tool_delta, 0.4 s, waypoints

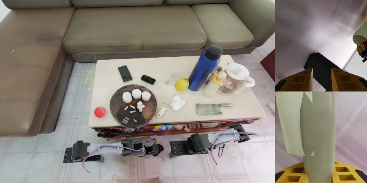R 598 1221 226, 30 91 27, 63 3 -77, 16. L 205 1218 167, 78 61 16, 49 -74 46, 19. Camera 1290, 0 85 53, 100 0 0

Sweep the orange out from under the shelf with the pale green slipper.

R497480506496505507484 L500500500500500500499
